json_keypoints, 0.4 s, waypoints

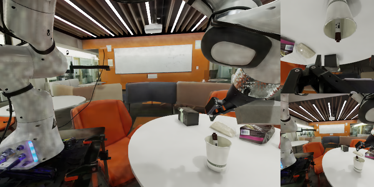R 648 -135 208, 16 62 -77, -97 25 0, 88. Camera 312 -527 385, 13 97 -18, 99 -14 -4
{"arm": {"points": [629.6, -209.5, 299.9, 700.9, -148.5, 207.6, 596.1, -121.5, 208.0]}}

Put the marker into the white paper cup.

{"arm": {"points": [627.6, -209.7, 303.6, 698.3, -149.1, 210.8, 593.7, -122.8, 210.9]}}
